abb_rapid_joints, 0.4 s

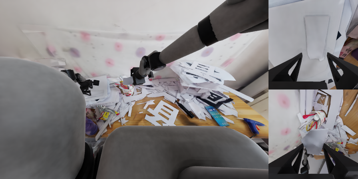R joints -117 14 -116 -95 -120 -5 3, 482 65 259, 48 43 -76, -77 -21 -60, 59. L joints -55 62 -63 -70 1 4 -56, 514 440 105, 13 -4 -99, -98 -18 -12, 76. Torso joints 600. Base. Camera 62 58 588, 70 0 -71, 0 -100 1
T_ROB_R: MoveAbsJ [-117.1,14.2,-116.4,-95.0,-120.2,-5.1,2.8], vmax, fine, tool0;
T_ROB_R: g_MoveTo 58.6;
T_ROB_L: MoveAbsJ [-55.3,62.4,-63.4,-70.0,1.4,3.6,-56.1], vmax, fine, tool0;
T_ROB_L: g_MoveTo 75.8;
Set_torso [600.0];
Set_base [0.0,0.0,0.0];

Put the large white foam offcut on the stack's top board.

T_ROB_R: MoveAbsJ [-117.5,13.7,-116.3,-94.8,-119.6,-4.3,2.7], vmax, fine, tool0;
T_ROB_R: g_MoveTo 47.6;
T_ROB_L: MoveAbsJ [-55.8,62.8,-63.6,-70.5,1.6,3.9,-56.3], vmax, fine, tool0;
T_ROB_L: g_MoveTo 77.2;
